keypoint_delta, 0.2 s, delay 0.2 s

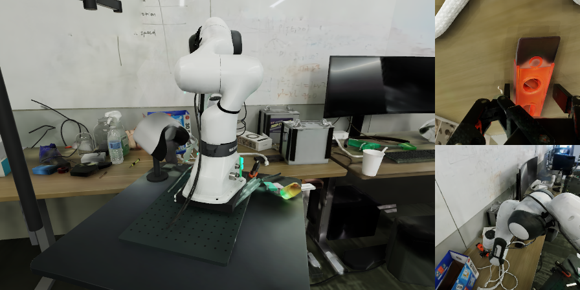R 10 510 1423, 6 93 36, -99 0 17, 64. Camera 525, 0 33 94, 100 0 0

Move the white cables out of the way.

R500497497496500499505500498
